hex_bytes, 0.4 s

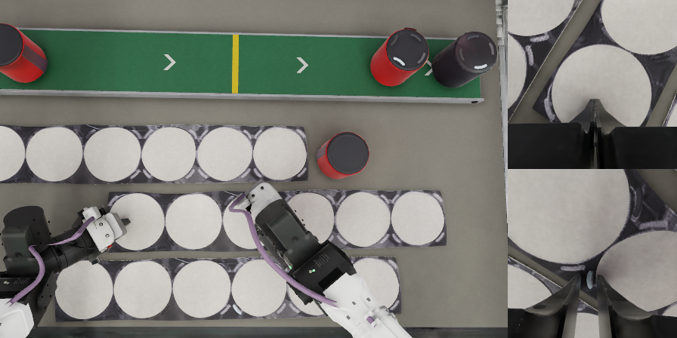R 87 860 -50, -21 94 26, 77 0 64, 19. L -221 857 -20, 71 56 42, 51 0 -86, 0. Camera 878, 3 99 10, 100 -3 0

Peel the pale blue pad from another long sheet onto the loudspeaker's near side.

8028037FD7F97EF800FFF8017F9801800800800FFF
